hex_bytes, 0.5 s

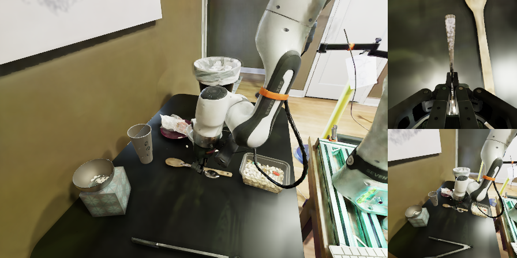R 8 560 488, -12 99 7, 51 0 86, 6. Camera 637, -2 59 80, 100 3 0

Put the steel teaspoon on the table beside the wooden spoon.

7C7807951800800800FF0
